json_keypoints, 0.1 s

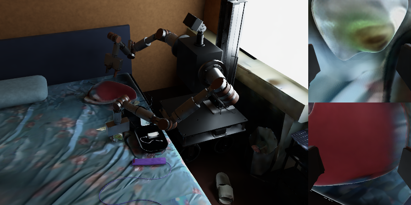R 467 -455 205, 27 2 -96, 59 -79 15, 72. L 564 123 40, 1 -14 -99, -99 -12 1, 72. Camera 821 1538 1290, -28 -78 -56, -94 34 0
{"right": {"points": [434.7, -457.7, 320.3, 440.2, -418.4, 198.0, 494.8, -491.2, 211.7]}, "left": {"points": [562.9, 139.6, 158.4, 518.6, 116.9, 39.9, 609.9, 128.1, 39.3]}}

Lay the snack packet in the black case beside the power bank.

{"left": {"points": [563.8, 139.7, 155.1, 519.5, 116.8, 36.7, 610.7, 128.5, 36.0]}}
